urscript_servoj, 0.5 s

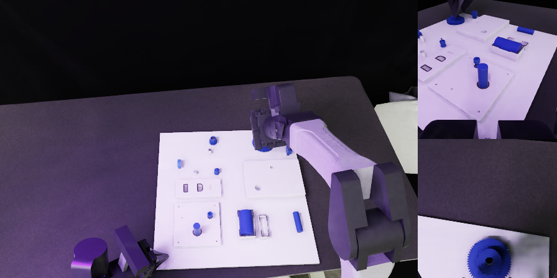R joints 5 121 92 -23 0 0, 510 -203 47, 60 6 -80, 9 -100 0, 50. L joints -13 80 11 37 44 23, 244 89 17, 45 -80 -39, -87 -49 0, 0. Camera 14 7 814, 57 -6 -82, -11 -99 0
servoj([0.0876, 2.1134, 1.6033, -0.4086, 0.0035, 0.0033]) # right
rq_move(83) # right
servoj([-0.2220, 1.3985, 0.1887, 0.6492, 0.7595, 0.4019]) # left
rq_move(255) # left

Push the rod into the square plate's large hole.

servoj([0.0839, 2.0890, 1.5797, -0.3790, 0.0019, 0.0004]) # right
servoj([-0.2216, 1.4017, 0.1850, 0.6324, 0.7540, 0.4079]) # left
